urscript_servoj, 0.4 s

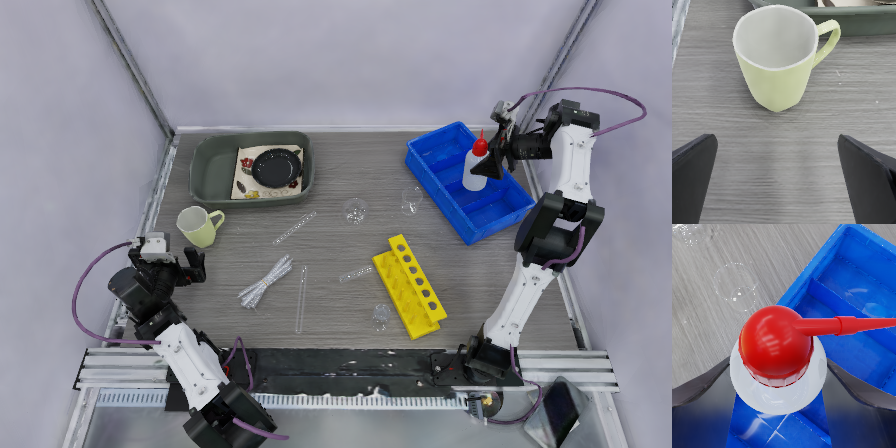R joints -21 124 123 -80 -60 -78, 453 -333 207, 37 79 -48, 90 -44 -2, 57. L joints 45 30 12 -3 43 14, 234 386 127, 96 1 -26, 1 -100 1, 86. Camera -171 -10 951, 51 3 -86, 1 -100 -2
servoj([-0.3589, 2.1614, 2.1454, -1.3996, -1.0524, -1.3635]) # right
rq_move(88) # right
servoj([0.7862, 0.5207, 0.2103, -0.0600, 0.7474, 0.2499]) # left
rq_move(2) # left

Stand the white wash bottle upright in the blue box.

servoj([-0.4331, 2.2003, 2.1411, -1.2927, -1.2008, -1.3433]) # right
rq_move(208) # right
rq_move(0) # left
